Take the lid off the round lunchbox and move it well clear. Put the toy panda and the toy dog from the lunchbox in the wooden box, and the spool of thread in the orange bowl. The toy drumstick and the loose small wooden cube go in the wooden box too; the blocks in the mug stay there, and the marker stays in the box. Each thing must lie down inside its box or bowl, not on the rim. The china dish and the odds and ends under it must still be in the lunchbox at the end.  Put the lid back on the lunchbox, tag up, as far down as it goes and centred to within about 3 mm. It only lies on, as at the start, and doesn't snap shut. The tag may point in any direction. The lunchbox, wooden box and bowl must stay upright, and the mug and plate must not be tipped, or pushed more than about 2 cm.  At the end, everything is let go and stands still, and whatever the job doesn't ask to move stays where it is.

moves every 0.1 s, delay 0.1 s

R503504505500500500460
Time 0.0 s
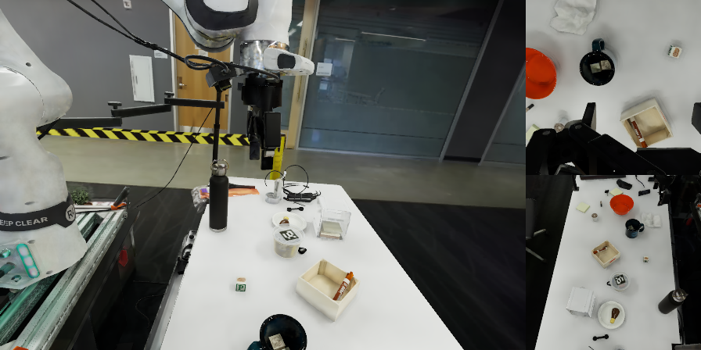C523 R505549369506599485475516596089e390443363

R506508510500499501460
R514520525501499501460
R522531538501498502460
R529545556502498503461
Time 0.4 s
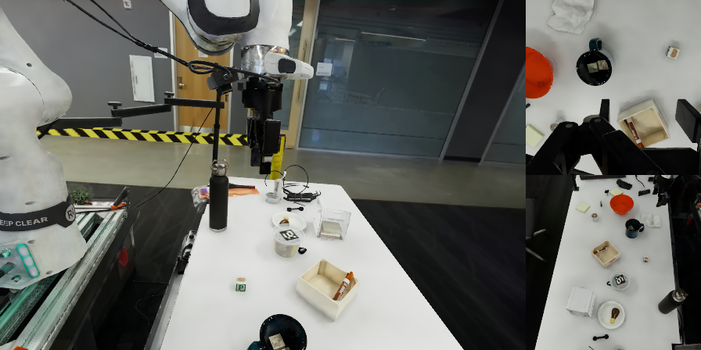C523 R505552372505599485473516595060e393443364

R534555568502498504472
R537562575503498504482
R539565578504497503492
R540566578504497502500
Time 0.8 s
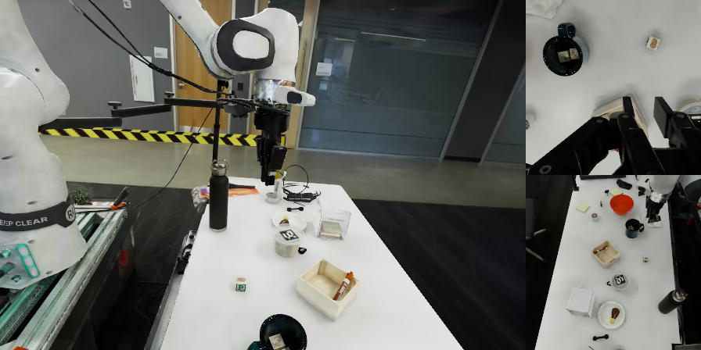C523 R511566391503599487469514594026e409445368

R540566577505497501500
R540565577505497500500
R541565576504496499500
R541565576504496498500
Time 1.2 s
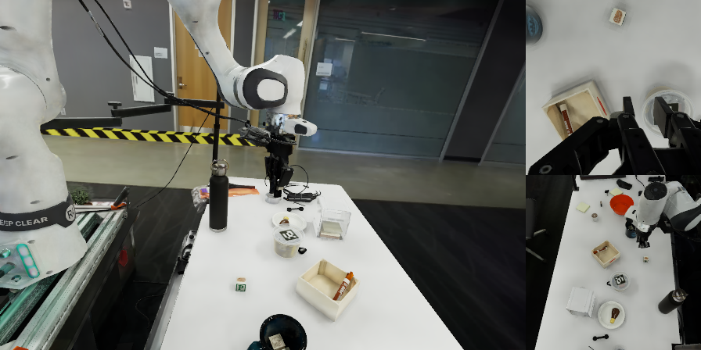C523 R519586414503600492464508593026e431453376

R542565576504496497500
R540561571504496498500
R539558567504496498500
R535548556504496498500
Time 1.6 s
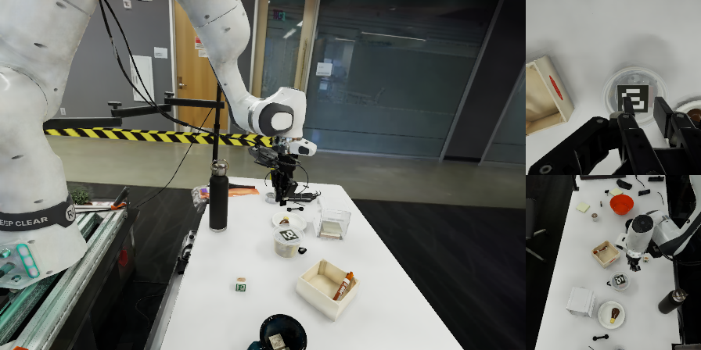C523 R527604436504600497459504591026e447467385

R532540547503496498500
R527529536503497498500
R523521528502497498500
R519513519502498498500
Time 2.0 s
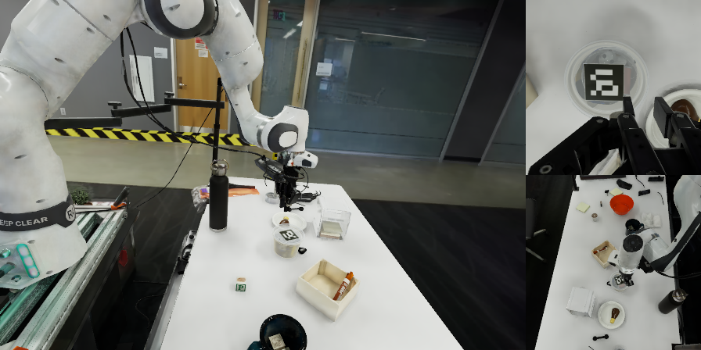C523 R533616449504600501456501590026e456479392

R515508514501498498500
R509504507
R504501502
R502500501
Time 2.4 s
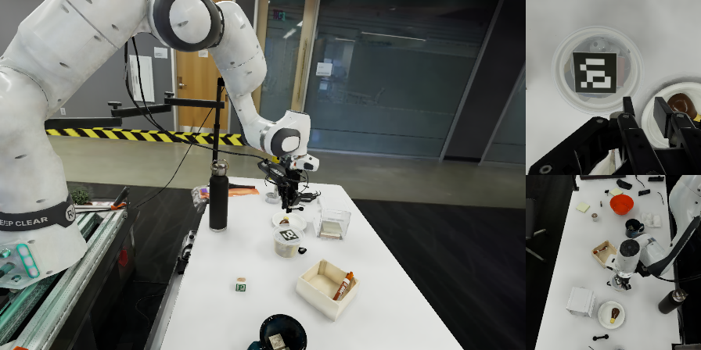C523 R535619452504600502455500589026e458483393

R503499501
R503499501
R502499501
R502499501
R502499501
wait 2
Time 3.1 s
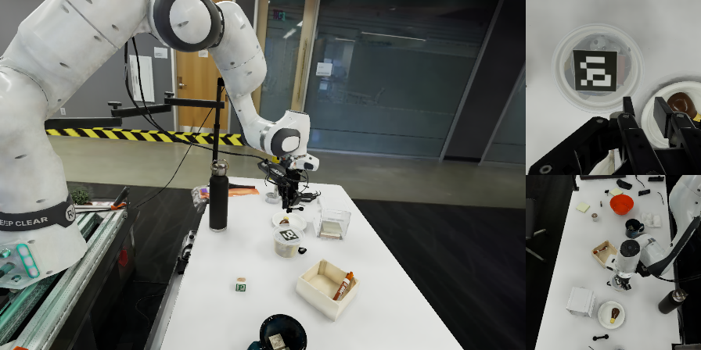C523 R535619452505600502454501589026e458483393

hold
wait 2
R499504500
R497507501500500501500
R495516503499500503500
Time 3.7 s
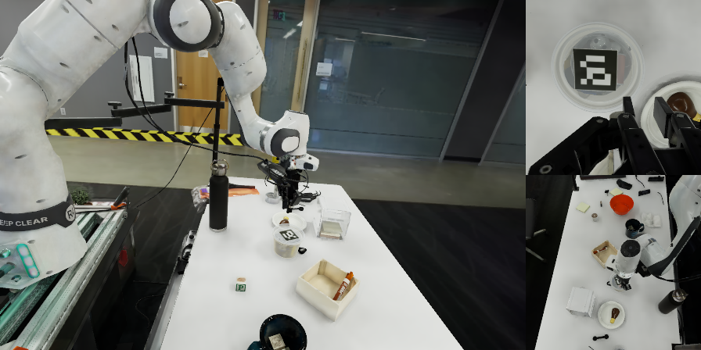C523 R535619452505600502454501589026e458484393

R494524505499500503500
R495531505498500504500
R499536505498500503500
R503534504498501502500
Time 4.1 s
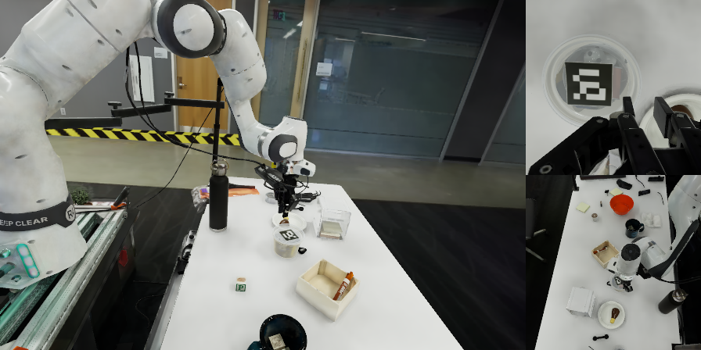C523 R532625453502600501453500588026e459487394

R506531503498501502500
R508524502
R509519502
R509513502
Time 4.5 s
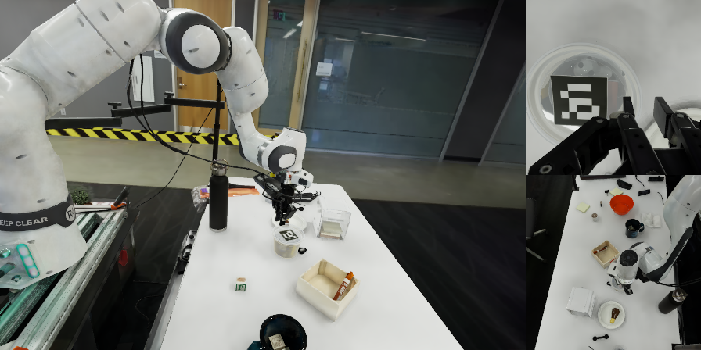C523 R531634453499600500453499588026e462493396

R509509501
R506505499
R503503497
R503502497
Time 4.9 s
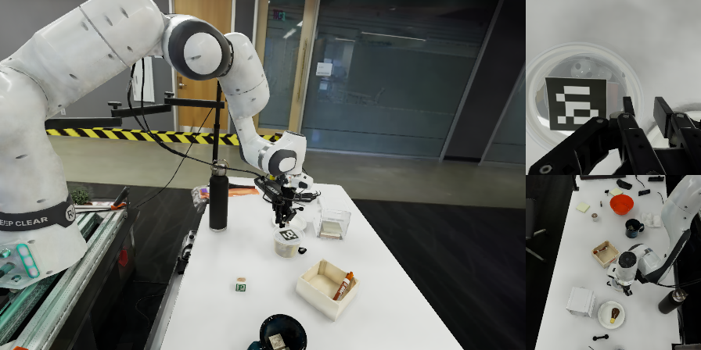C523 R531636454499600500453499589026e463495396

R503502497
R503502497
R503502497
R502501498
R502501499
hold
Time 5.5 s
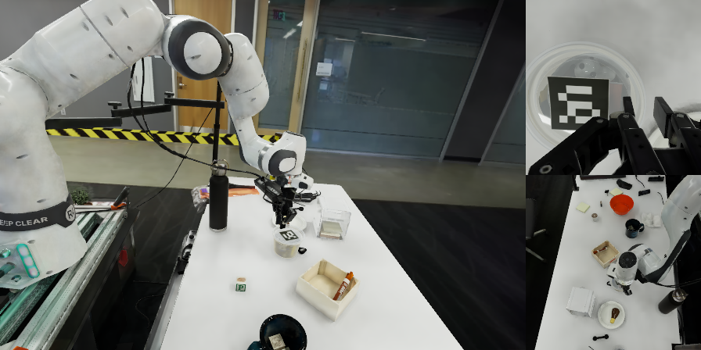C523 R532636453500600499453501588026e463495397

hold
R501500500500500500474
R501500500500500500474
R501500500500500500477
